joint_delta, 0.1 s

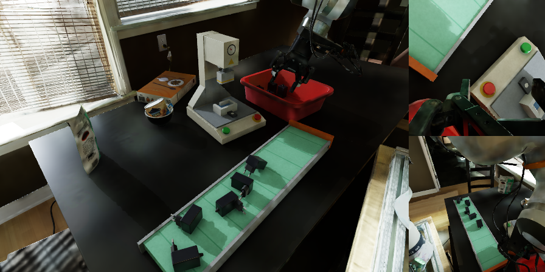R joints -38 18 -4 -125 38 124 -10, 446 -251 185, 19 49 -85, 79 44 43, 74. Camera 191 502 535, 51 -63 -59, -80 -60 -4

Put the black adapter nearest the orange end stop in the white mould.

R511514503448544450621500
